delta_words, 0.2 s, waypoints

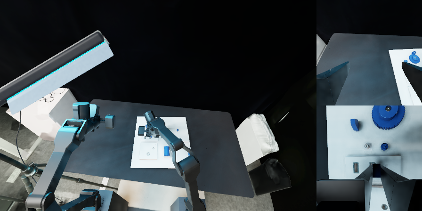R -35 807 449, -16 94 31, 99 17 -1, 9. L -289 574 419, 5 63 78, 100 0 -6, 86. Camera 861, 1 75 66, 100 -1 0

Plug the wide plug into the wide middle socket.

R left 4 down 2 near 1 tipaway 0 close 9 L right 0 tipaway 0 open 1
